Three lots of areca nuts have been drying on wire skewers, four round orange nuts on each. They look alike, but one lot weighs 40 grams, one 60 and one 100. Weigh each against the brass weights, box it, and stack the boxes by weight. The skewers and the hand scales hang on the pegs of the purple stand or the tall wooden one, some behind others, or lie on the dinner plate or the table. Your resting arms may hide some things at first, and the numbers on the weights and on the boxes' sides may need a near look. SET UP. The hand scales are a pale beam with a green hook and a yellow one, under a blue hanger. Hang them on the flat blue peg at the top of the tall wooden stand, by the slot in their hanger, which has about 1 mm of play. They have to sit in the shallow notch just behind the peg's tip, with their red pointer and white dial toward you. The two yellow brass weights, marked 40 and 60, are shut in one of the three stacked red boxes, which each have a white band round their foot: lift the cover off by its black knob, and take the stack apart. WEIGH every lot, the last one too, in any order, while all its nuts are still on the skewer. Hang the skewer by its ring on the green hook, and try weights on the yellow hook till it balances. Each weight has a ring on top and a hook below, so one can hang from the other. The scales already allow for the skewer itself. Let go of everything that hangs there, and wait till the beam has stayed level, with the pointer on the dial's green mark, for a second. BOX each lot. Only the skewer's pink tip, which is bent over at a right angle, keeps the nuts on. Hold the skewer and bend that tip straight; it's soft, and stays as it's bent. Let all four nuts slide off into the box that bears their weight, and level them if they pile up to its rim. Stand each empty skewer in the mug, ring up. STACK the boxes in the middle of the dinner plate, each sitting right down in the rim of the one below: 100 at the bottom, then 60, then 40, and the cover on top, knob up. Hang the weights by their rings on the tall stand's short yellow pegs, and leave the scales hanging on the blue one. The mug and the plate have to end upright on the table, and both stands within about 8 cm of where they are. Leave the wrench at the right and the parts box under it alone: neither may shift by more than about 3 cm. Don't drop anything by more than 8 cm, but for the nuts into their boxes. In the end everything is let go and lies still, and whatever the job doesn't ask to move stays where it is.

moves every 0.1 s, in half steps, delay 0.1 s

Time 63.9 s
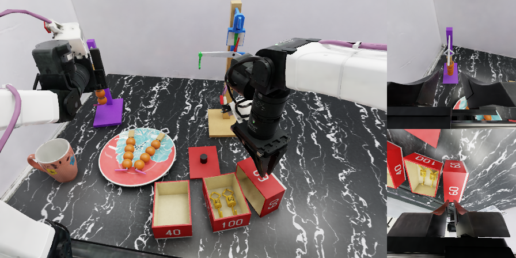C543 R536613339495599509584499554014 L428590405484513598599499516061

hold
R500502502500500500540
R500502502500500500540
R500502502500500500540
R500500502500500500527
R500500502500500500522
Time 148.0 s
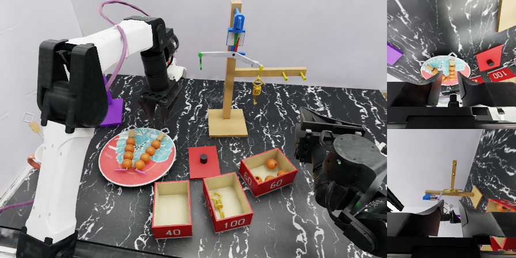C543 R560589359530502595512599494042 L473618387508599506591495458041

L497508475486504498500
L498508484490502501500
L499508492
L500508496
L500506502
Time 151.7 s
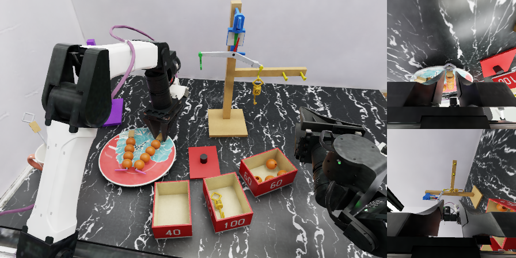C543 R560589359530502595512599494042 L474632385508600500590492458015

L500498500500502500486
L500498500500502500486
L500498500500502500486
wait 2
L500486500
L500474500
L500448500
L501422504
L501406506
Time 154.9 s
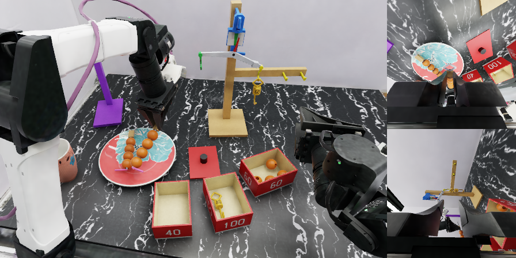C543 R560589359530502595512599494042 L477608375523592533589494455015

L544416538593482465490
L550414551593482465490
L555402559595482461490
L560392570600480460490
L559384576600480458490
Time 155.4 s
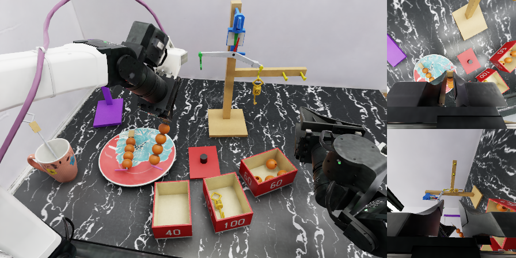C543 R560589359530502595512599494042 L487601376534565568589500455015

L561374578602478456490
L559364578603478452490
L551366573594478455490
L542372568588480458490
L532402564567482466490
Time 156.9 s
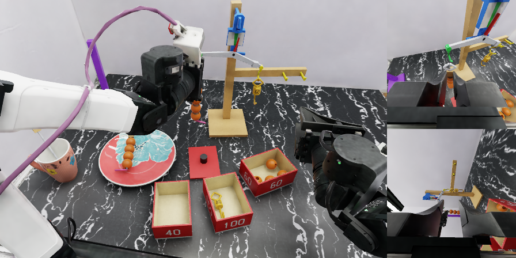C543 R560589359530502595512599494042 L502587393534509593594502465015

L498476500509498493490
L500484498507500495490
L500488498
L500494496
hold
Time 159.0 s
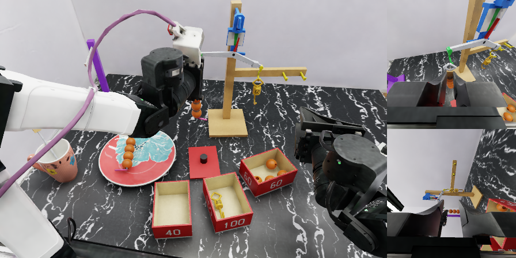C543 R560589359530502595512599494042 L503587394534506594594501466015

L509488511
L509488511
L507488511
L505490507
L501494504
hold
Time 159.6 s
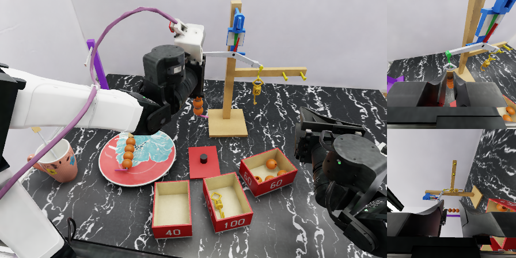C543 R560589359530502595512599494042 L504586395534505594594501466015

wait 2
L502500502498500500490
L503502504
L505504505
L503510504
L505510505
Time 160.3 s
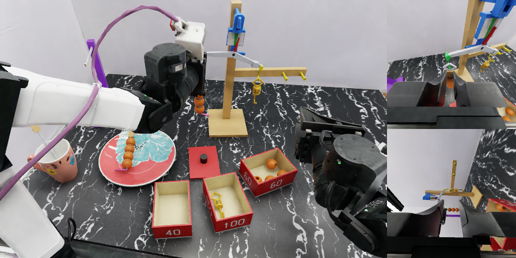C543 R560589359530502595512599494042 L505585396534505594594501466015

L505510507498500502490
L507508507
L505508507
L501512510498498504490
L494512515
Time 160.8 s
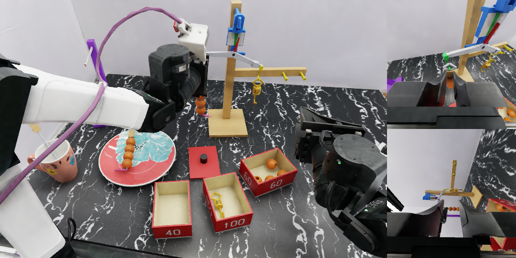C543 R560589359530502595512599494042 L506587398534506594594501466015

L494514519498496504490
L489516521496494503490
L492518515498488502490
L495520505500482498490
L498526500502480498490
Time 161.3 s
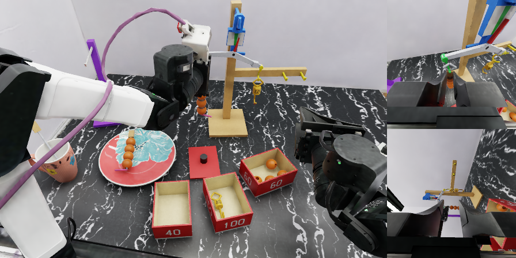C543 R560589359530502595512599494042 L506590401529507595596502470015

L500528496504480497490
L503530494505482495490
L497534494505482495490
L493530495502484496490
L489528493500490500490
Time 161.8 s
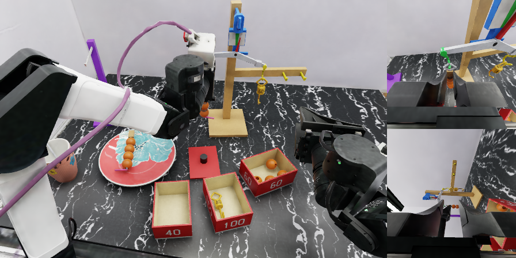C543 R560589359530502595512599494042 L508592401521503598598500479015

L489526493498494502490
L489526491496496503490
L491528491496498503490
L491530491494498503490
L493530491494500503490
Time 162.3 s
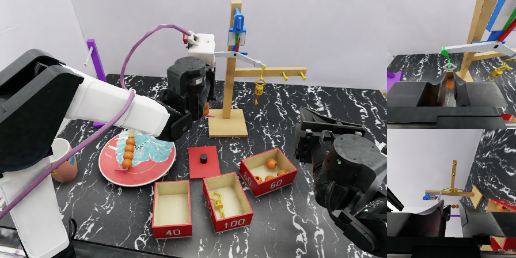C543 R560589359530502595512599494042 L507592401519501598598499481015

L495526491493500505490
L497516494
L499508496
L498506498
L498504500
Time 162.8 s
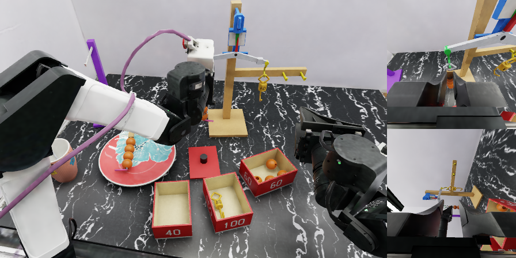C543 R560589359530502595512599494042 L507595400519504598598500481015

L498504500
hold
hold
hold
L500496500
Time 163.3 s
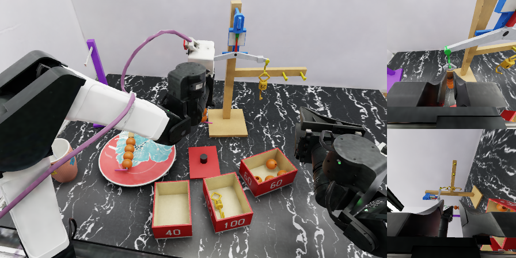C543 R560589359530502595512599495042 L507596400519505598598501481015

L500494500
L500494500
L500494500
L500494500502500498527
L500494500502500498527
L500496500502500498525
L500494500
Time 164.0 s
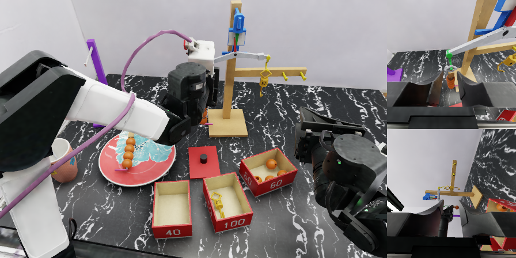C543 R560589359530502595512599495042 L507596400519505598598501481040

L500494500
L500496500
L500496500
L495496475
L490496448
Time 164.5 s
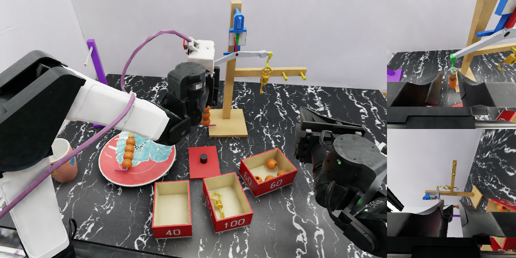C543 R560589359530502595512599495042 L507596400519505598598500481041

L486496432
L488484432
L489482460
L490490483
L492500497
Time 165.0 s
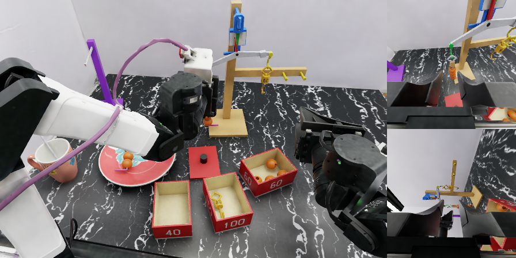C543 R560589359530502595512599495042 L505594389520503598598500480041

L494506499
L494506501
L496504501
L496504500
hold
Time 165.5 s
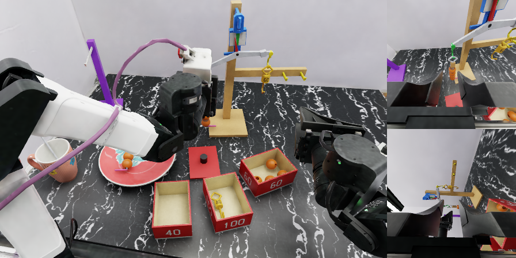C543 R560589359530502595512599495042 L505595389519504598598500481041

hold
hold
hold
hold
hold
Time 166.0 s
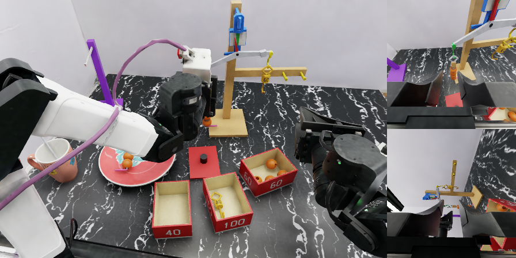C543 R560589359530502595512599495042 L505595389519504598598500481041

hold
hold
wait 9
R487506494491486493485 L471498507
R473514489480474483485 L442498513
R458524481467460474488 L405498519
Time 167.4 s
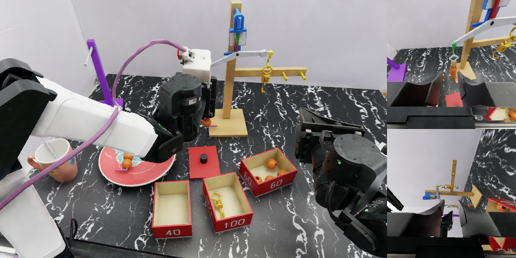C543 R560589359527503596513599493028 L502596388518505598598501482041

R444534477458448465500 L384492526
R434548478449442457500 L388492523
R429558475443436453500 L401494518502508500500
R427566471440434450500 L432498514500512500500
R428566463440434450500 L454502511500512502500
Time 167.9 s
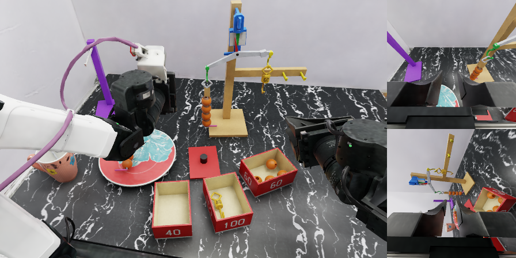C543 R550592355500523597536591479027 L477594393512504599599499488041

R430562459441434452500 L483504506500514502500
R433564455441434452500 L502506502500512504500
R435564452441432452500 L510504501500510504500
R438562448443432453500 L510502501500508502500
R440554446443432455500 L508500503500506502500
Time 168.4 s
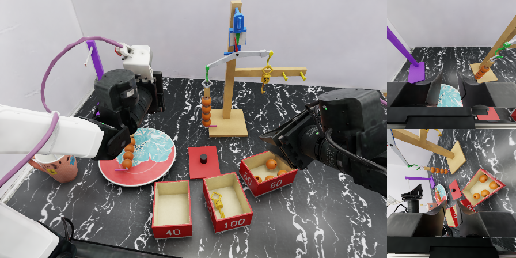C543 R537601350475558577569566472027 L474595393516505599599498484041

R440550444445432455500 L506500503502506502500
R443548443445434455500 L504500502
R443548437445432457500 L501498504
R450546435445434457500 L500498504
R455544436445434457500
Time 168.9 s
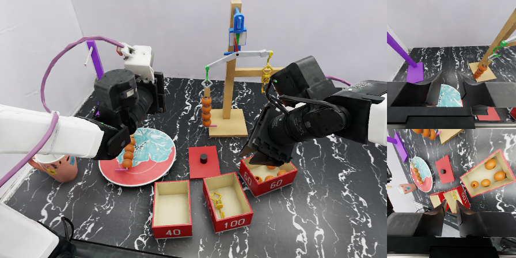C543 R526607345469582548589543484027 L475595393519505598598499481041

R458540434445434455500
R460538431445434455500
R466540429447438457500
R474542430449442459500
R489548438460458469500
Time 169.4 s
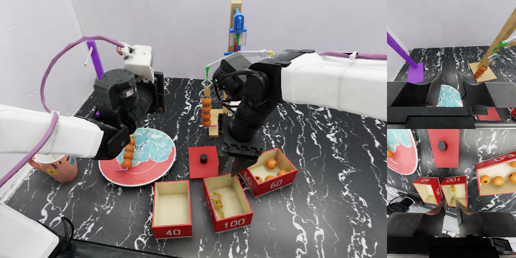C543 R514616339481598511598518513027 L475595393519504598598500481041

R500552450470474478500
R511536457482486486500
R512516469487492490500
R509512473489494493500
R509510473489496493500
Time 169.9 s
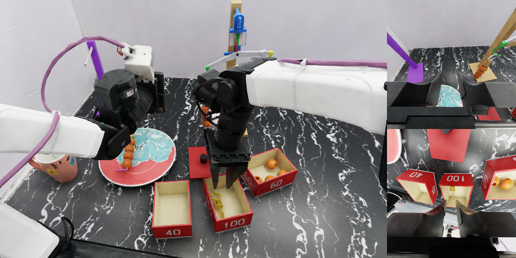C543 R513620337485599504597514519027 L475595393519504598598500481041

R509510473489496493500
R509510473489496493500
R507510477491496495500
R506510481493498495500
R503508488494500497500
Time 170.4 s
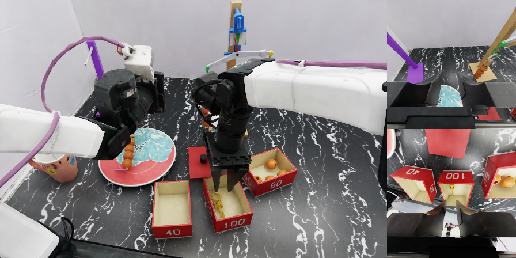C543 R514621334487599501597513520027 L475595393519504598598500481041

R503504494
hold
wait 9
R498514502502496498500
R494528497502490496500
R494542497502490496500
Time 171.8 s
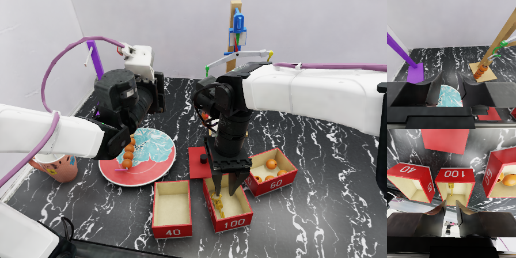C543 R515623332489599498597512521027 L475595393519504598598500481041

R490552499502490496500
R490556503504492497500
R489556509504494499500
R491546511506494501500
R493538511506496501500
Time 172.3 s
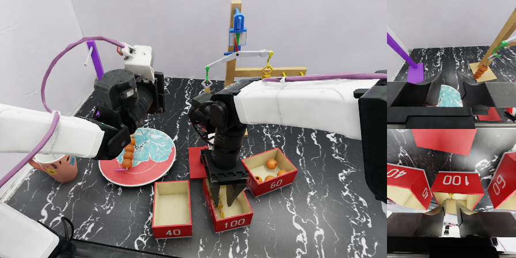C543 R514632331490599496597511523027 L475595393519504598598500481041

R493530511506496501500
R493528509506496501500
R493522509506496499500
R495518507504496499500
R495512507504496499500
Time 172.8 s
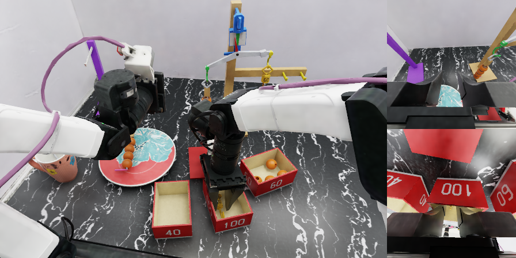C543 R513635331489599497597511523027 L475595393519504598598500481041

R497508508504496499500
R497506508504496499500
R497506506504496499500
R497506506
R497504506
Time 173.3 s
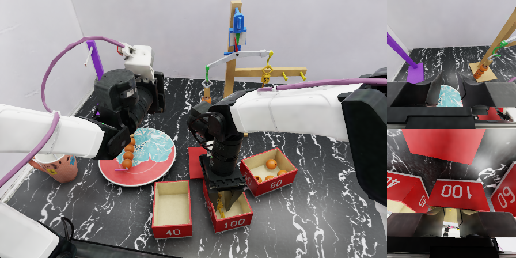C543 R514636331490599497597510524027 L475595393519504598598500481041

R498500504
R498500504
R498498504
R498498502
R498498502
